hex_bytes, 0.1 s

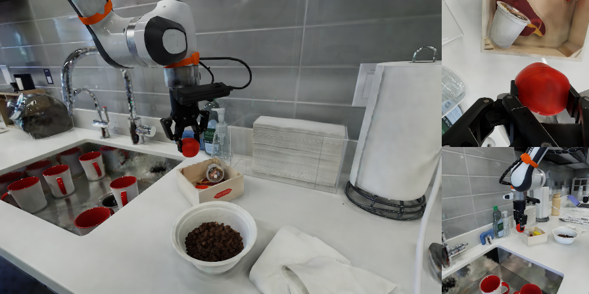R -98 246 575, 1 100 1, -79 2 -61, 50. Camera 353, -1 40 92, 100 3 0

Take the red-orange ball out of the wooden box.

7C07FA88B7F98027B4E12
